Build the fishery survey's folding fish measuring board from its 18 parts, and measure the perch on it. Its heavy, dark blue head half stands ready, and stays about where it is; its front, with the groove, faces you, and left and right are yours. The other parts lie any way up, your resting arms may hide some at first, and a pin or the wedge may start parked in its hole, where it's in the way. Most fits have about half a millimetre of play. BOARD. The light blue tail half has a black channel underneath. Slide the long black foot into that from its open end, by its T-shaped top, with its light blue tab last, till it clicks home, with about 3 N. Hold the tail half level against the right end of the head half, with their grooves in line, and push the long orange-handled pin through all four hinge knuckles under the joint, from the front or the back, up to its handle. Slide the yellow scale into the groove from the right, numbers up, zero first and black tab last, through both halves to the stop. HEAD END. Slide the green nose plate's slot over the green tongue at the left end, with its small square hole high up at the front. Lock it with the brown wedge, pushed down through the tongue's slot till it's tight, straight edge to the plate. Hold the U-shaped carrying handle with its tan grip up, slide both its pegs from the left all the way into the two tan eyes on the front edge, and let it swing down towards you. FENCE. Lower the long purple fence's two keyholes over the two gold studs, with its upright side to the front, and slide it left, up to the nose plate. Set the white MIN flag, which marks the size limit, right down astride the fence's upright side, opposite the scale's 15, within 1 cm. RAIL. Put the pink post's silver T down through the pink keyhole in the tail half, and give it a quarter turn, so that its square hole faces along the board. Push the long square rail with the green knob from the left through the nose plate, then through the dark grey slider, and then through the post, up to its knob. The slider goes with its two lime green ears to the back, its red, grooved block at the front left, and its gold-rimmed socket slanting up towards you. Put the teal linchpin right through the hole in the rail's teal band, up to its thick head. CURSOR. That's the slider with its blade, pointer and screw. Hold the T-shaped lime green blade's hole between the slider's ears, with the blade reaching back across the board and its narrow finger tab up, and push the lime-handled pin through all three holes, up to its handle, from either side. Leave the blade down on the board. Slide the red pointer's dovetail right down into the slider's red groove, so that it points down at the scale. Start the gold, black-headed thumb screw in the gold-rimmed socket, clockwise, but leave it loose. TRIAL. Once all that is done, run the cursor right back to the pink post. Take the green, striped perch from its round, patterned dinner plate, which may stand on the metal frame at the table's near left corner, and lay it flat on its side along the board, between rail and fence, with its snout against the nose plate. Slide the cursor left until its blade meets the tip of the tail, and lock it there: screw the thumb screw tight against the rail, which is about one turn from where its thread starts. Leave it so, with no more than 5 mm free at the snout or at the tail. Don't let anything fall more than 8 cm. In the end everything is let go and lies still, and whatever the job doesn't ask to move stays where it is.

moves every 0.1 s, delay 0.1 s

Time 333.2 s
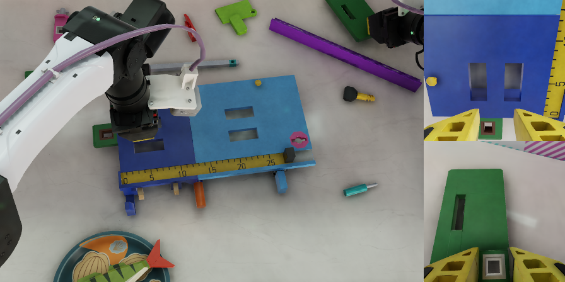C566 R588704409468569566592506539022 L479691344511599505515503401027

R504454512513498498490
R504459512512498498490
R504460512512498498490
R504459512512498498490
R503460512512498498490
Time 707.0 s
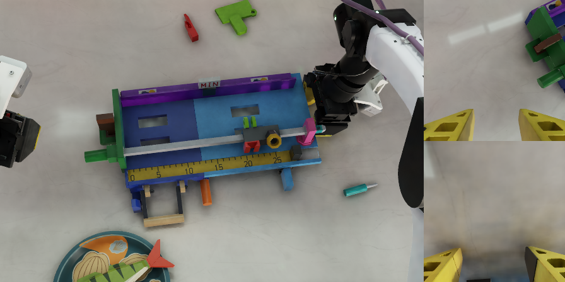C566 R552713358473596493512496401050 L436672332516586548595500468035

R479498498500500505500
R480498498500500505500
R480498498500500505500
R480498498500500505500
R480498498500500505500
R480498498500500505500
R480498498500500505500
R480498498500500505500
R480498498500500505500
R480498498500500505500
R480498498500500505500
R480498498500500505500
R480498498500500505500
R480498498500500505500
R489497500500500505485
R498496502500501505485
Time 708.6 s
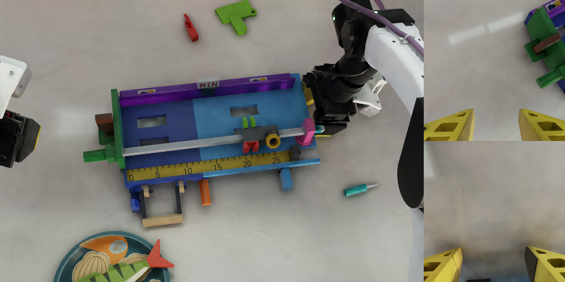C566 R552713358473596493512496401046 L436672332516586548595500468035

R508493505500500505492
R518489507500500504500
R521478507500500504500
R525471504
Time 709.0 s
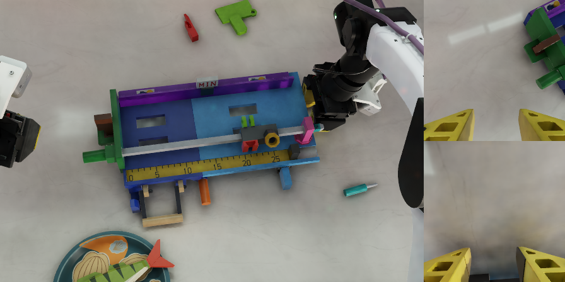C566 R551710359470595493512497401035 L436672332516586548595500468035

R529470496
R531469490
R531467483
R530461481
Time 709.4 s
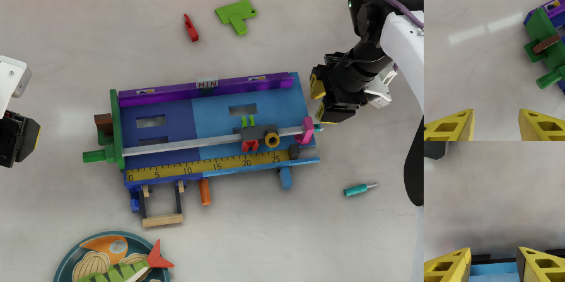C566 R554705359468594491512495401035 L436672332516586548595500468035

R528458480503499498500
R527459479503500498500
R524472482
R521483488
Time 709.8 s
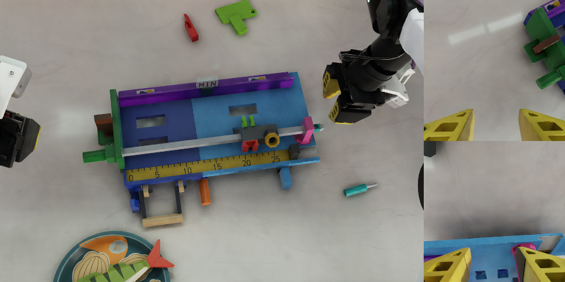C566 R557695354467594493512496401035 L436672332516586548595500468035

R519490492
R519491494
R519491495
R519491495
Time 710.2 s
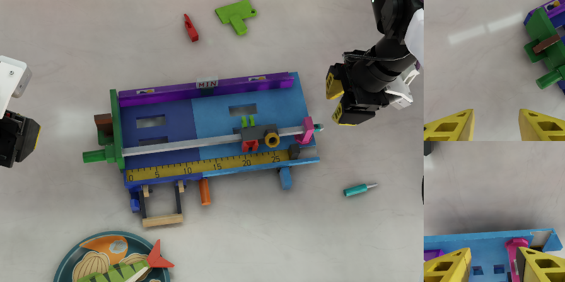C566 R558694353467594492512496401035 L436672332516586548595500468035

R516491496
R511492497
R505495498
R503499499
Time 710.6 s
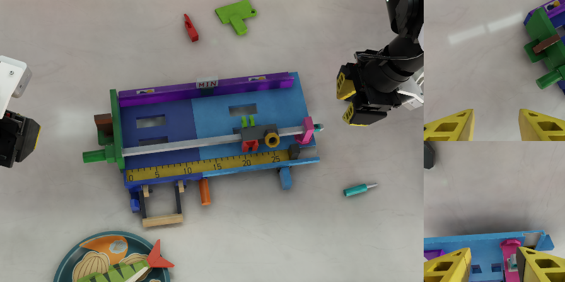C566 R562692352467594493512496401035 L436672332516586548595500468035

R502502500
R502502501
R501502501
hold
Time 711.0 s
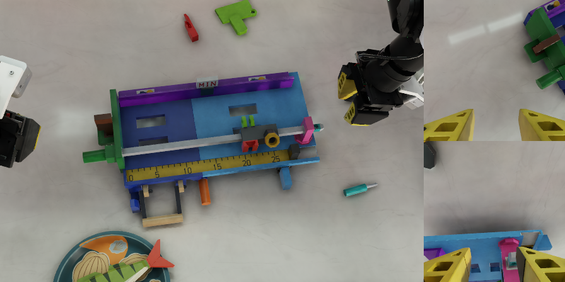C566 R562692352468595493512496401035 L436672332516586548595500468035

hold
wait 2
R494491500501499500500
R488481499503498500500
R485470491503498493500
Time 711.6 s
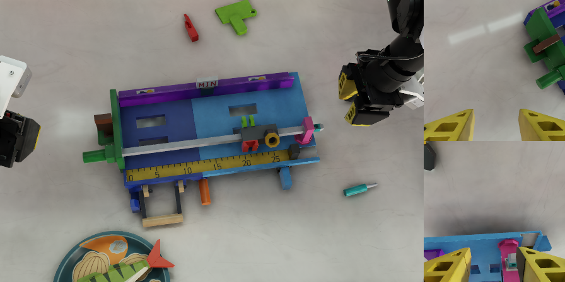C566 R562692352469595492512496401035 L436672332516586548595500468035

R482461483504498487500
R487465476503499480500
R496476473501501476500
R508493472499503473500
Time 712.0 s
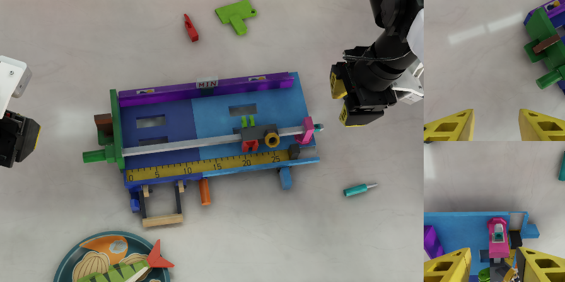C566 R557682347481598495517499401035 L436672332516586548595500468035

R514506471497504471500
R517510473498503470500
R518507477501502470500
R519505481504501470500
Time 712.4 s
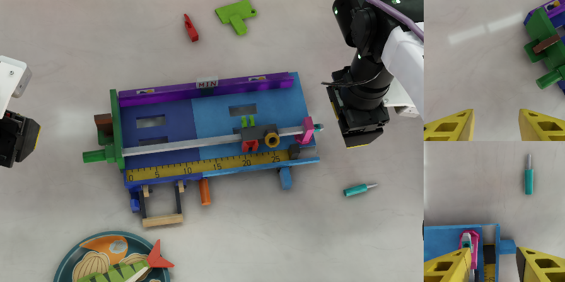C566 R559683337507599492516491402035 L436672332516586548595500468035

R520505484507500470500
R519508488510499471500
R517511491512498471500
R514518493515496475500
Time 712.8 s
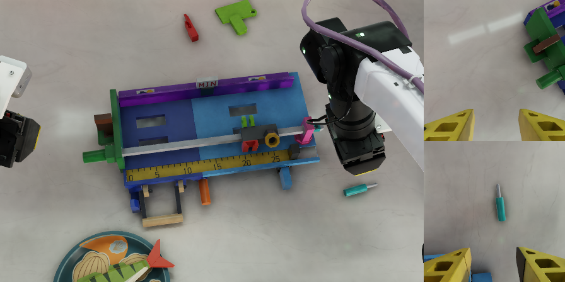C566 R564687328535593493517486402035 L436672332516586548595500468035

R510522495517495480500
R507518501516496486500
R501515508516497493500
R497514511514498497500
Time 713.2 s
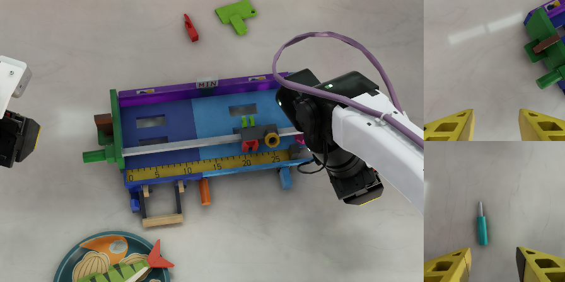C566 R567694321552585501521488403035 L436672332516586548595500468035

R495514508511498500500
R494512507509498501500
R495508508509498501500
R494507508508498501500
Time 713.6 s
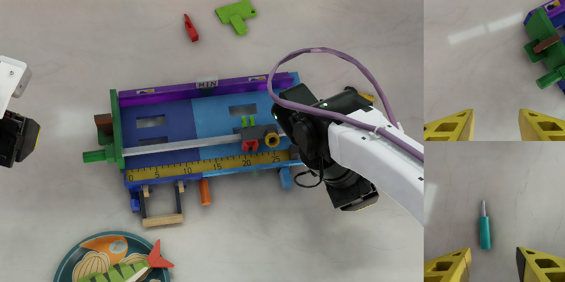C566 R567699321552585506522493403035 L436672332516586548595500468035

R493506507507498502500
R493507506506498502500
R493508505505498503500
R492509504504498504500
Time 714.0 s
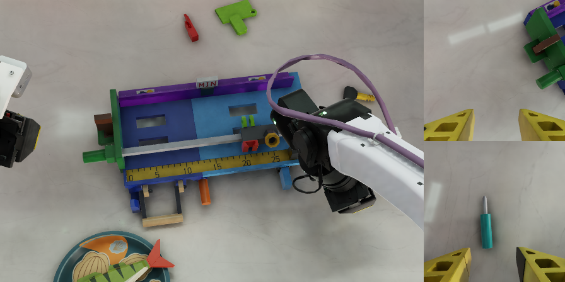C566 R566701320551586509523496403035 L436672332516586548595500468035

R492506505504499503500
R492504505504499503500
R492503505503499503500
R493503504503499503500
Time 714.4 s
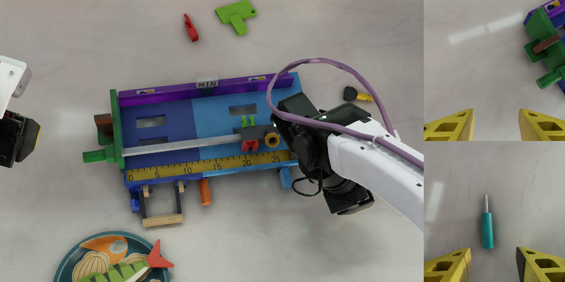C566 R566702321550586510523498403035 L436672332516586548595500468035

R493502503502499502500
R494502503502499502500
R495502503502499502500
R497502502
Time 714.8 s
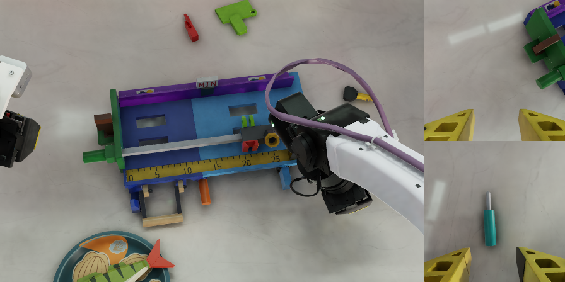C566 R565702321549586511524499403035 L436672332516586548595500468035

R498501501
hold
hold
hold
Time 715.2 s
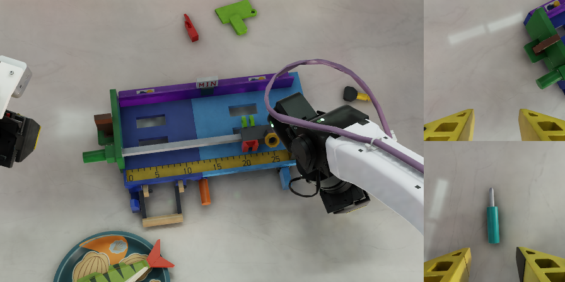C566 R564703322548587513524501403035 L436672332516586548595500468035

hold
R503504501500499500495
R506509501500499500495
R509512502
R510513504500498500500
R510514506
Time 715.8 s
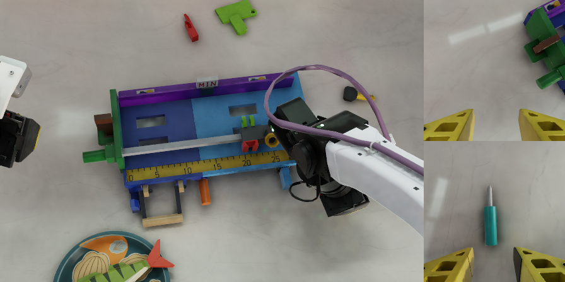C566 R565705321548587513526500404031 L436672332516586548595500468035

R511514506
R509511506
R508510505
R508511504
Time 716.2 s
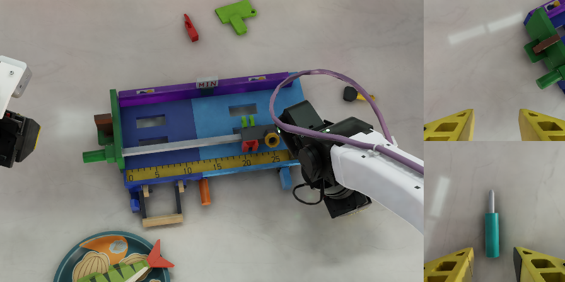C566 R566708322547587515528502404031 L436672332516586548595500468035

R509513503
R509511502
R509512502
R509514501498501498500
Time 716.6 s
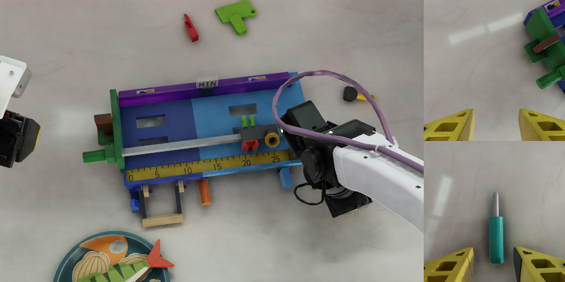C566 R567709323546587517528503404031 L436672332516586548595500468035

R510514501498501498500
R509513500497501497500
R508511500497501497500
R508510500497501497500
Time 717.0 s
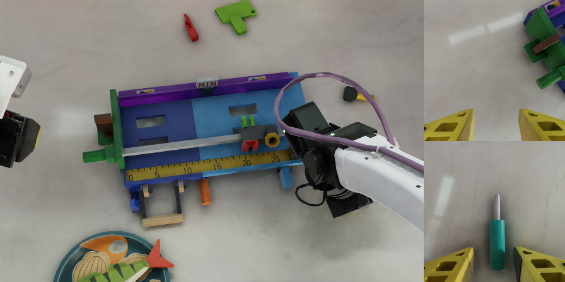C566 R568711323546587517528504404031 L436672332516586548595500468035

R508509500497501497500
R508509499497501497500
R507507499497501497500
R505503500
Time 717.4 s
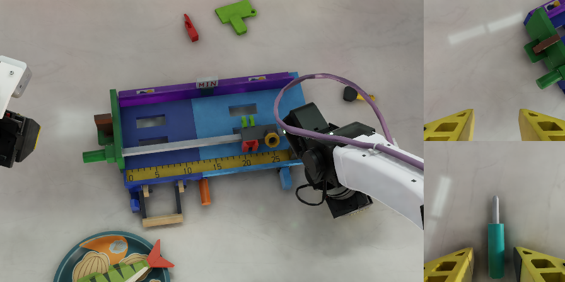C566 R568712323547587516528502404031 L436672332516586548595500468035

R504503500
R503503500
R501503499
R500503499
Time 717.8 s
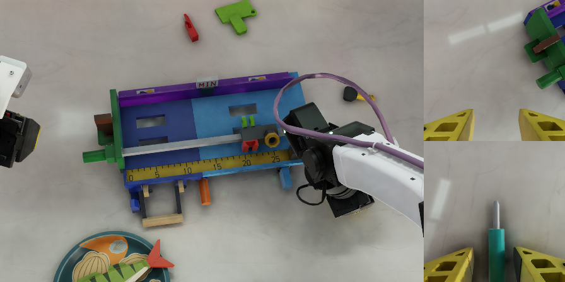C566 R569712324549586516528502404031 L436672332516586548595500468035

R500503498
R499503498
R499503498
R499503498
R499503498
R499503498
R499503498
R499501498499501502469
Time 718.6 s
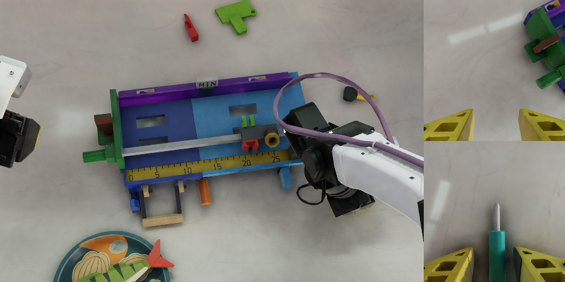C566 R570712324549586516528501404031 L436672332516586548595500468035

R499500498499501502469
R497500499500500502489
R496500499500500502489
R496500498500500502489
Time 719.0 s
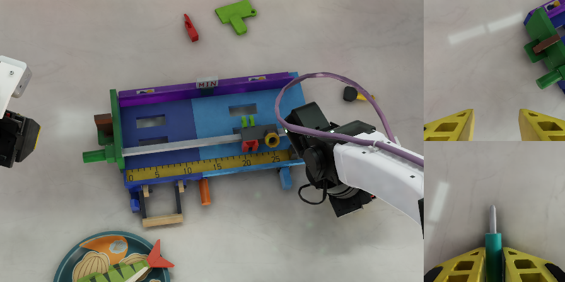C566 R571712324550585515527501404011 L436672332516586548595500468035

R496500498
R496500498
R496500498
R496500499
R496500499
R496500499
R497500499
R498500499
R498500499
R498500499
hold
R499493499
R499487499
R499476499
R501466499
R503466502
R505472504502500497490
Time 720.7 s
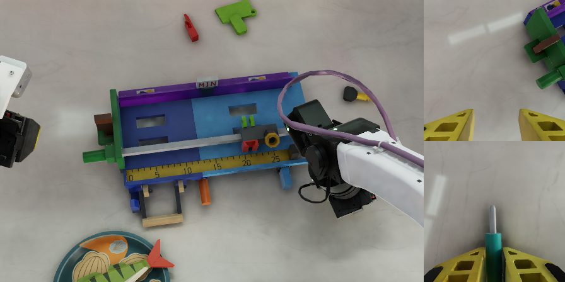C566 R569710322546588513527500404011 L436672332516586548595500468035

R506481503501500496490
R506485502501500495490
R506485504502499495490
R506485505503500495490
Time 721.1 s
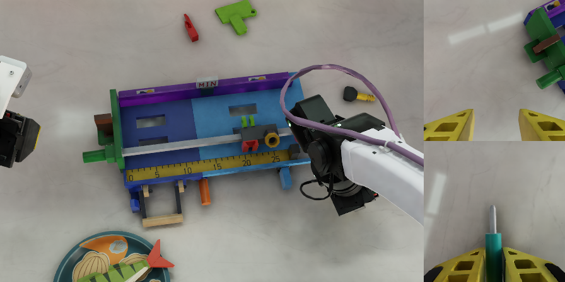C566 R568707322545589512527499404011 L436672332516586548595500468035

R506487506503500496490
R506489505503500496490
R505492503502500496490
R504496502501499497490
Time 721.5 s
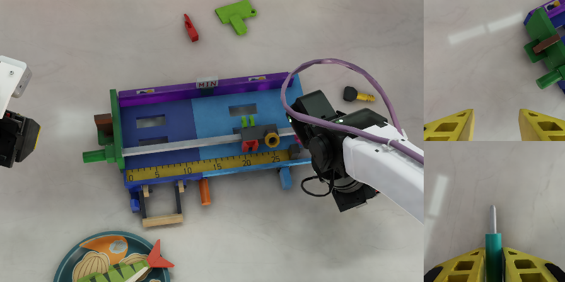C566 R569705323546588513527500404011 L436672332516586548595500468035

R502498501
hold
hold
hold
